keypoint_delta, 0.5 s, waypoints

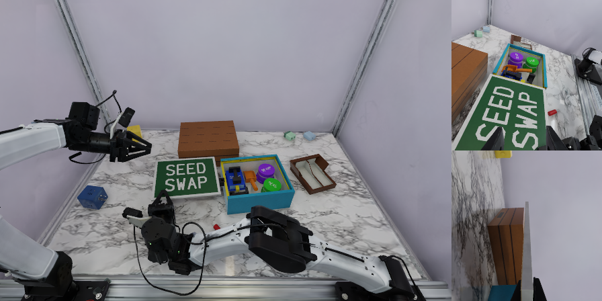R -186 549 429, -16 -2 99, 5 -100 -1, 6. L -228 412 495, 95 27 16, 24 -28 -93, 39. Camera 658, 1 64 76, 100 -1 0

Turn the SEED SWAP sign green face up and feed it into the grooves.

R509523499506498501504509501 L514487501494526493497500508
